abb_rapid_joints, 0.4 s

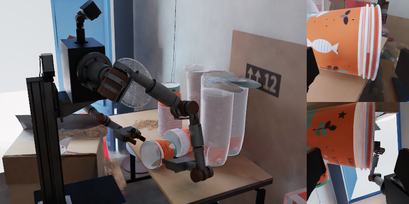R joints -38 79 -106 -54 -92 98 5, 322 -321 100, -26 94 -23, -96 -22 17, 71. L joints -68 -95 145 -90 -24 -5 35, 239 -66 111, 44 -89 -12, -88 -45 16, 72. Camera -334 -1717 992, 35 87 -34, 93 -37 0
T_ROB_R: MoveAbsJ [-37.9,78.8,-106.0,-54.3,-92.2,97.6,5.1], vmax, fine, tool0;
T_ROB_R: g_MoveTo 71.0;
T_ROB_L: MoveAbsJ [-68.0,-95.1,144.7,-89.9,-24.0,-4.7,34.7], vmax, fine, tool0;
T_ROB_L: g_MoveTo 72.0;

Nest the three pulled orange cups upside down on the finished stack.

T_ROB_R: g_MoveTo 72.0;
T_ROB_L: MoveAbsJ [-64.4,-97.0,144.0,-88.9,-19.0,-6.2,32.2], vmax, fine, tool0;
T_ROB_L: g_MoveTo 71.8;
